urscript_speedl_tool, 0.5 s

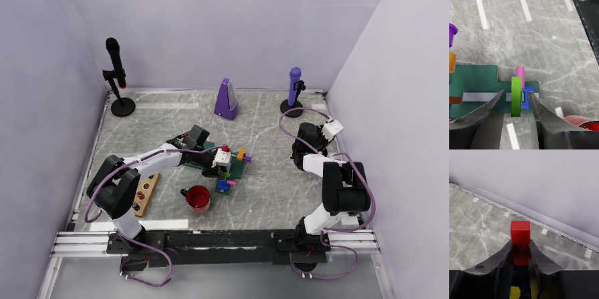R 449 834 547, 86 17 49, 49 1 -87, 19. L 26 856 399, 84 50 -21, -24 0 -97, 29. Camera 978, 3 86 51, 100 -3 0

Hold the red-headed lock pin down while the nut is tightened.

speedl(in_tool([-0.019, -0.001, 0.000, 0.00, 0.01, 0.00]), a=5) # right
rq_move(255) # right
speedl(in_tool([-0.001, -0.001, 0.001, 0.01, 0.00, 0.00]), a=5) # left
rq_move(168) # left
